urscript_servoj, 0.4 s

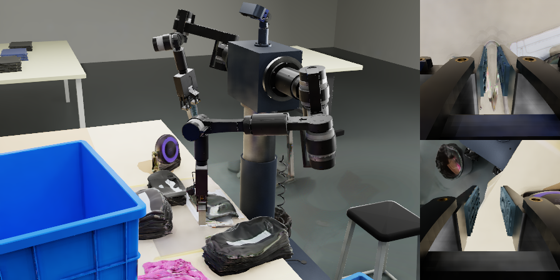R joints 14 52 -103 113 106 -52, 224 -219 237, -23 -9 -97, 83 50 -24, 23. L joints 10 28 -100 96 -82 161, 378 349 45, 0 0 -100, -34 -94 0, 11. Camera 851 1742 872, -32 -88 -34, -94 34 0
servoj([0.2509, 0.9070, -1.8048, 1.9791, 1.8478, -0.9148]) # right
rq_move(184) # right
servoj([0.1722, 0.4908, -1.7489, 1.6768, -1.4392, 2.8119]) # left
rq_move(221) # left

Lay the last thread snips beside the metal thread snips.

rq_move(177) # right
servoj([0.2120, 0.5021, -1.7335, 1.6993, -1.4077, 2.8111]) # left
rq_move(255) # left
